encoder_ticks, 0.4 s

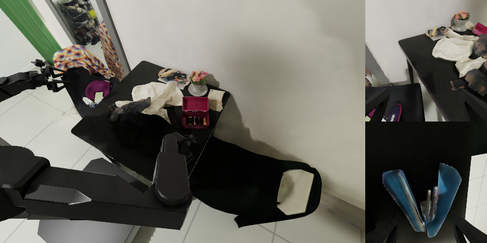R joints -61 64 97 -92 -92 -43 60, 344 -444 24, -13 -15 -98, -19 -97 17, 66. L joints -8 -57 -5 118 55 -4 -24, 394 281 208, 81 -47 -34, -50 -87 0, 92. Camera 129 -572 805, 46 25 -85, 48 -88 0
1356,2777,3157,1000,1000,1560,2727,66,1959,1402,1989,3390,2674,2003,1778,92

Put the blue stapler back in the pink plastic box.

1358,2776,3157,1003,1000,1560,2727,66,1959,1402,1989,3390,2674,2003,1778,93
